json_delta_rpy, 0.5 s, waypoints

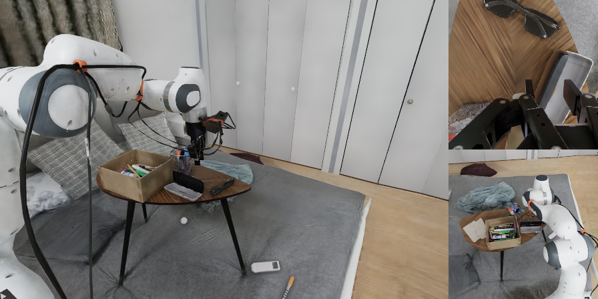R 647 -29 144, 7 -1 -100, -98 -18 -6, 38. Camera -84 -475 567, 83 38 -41, 42 -91 -1

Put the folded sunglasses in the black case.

{"arm": {"position": {"x": 33.5, "y": -43.8, "z": -24.6}, "rotation": {"roll": -0.1, "pitch": 2.3, "yaw": 38.7}}}
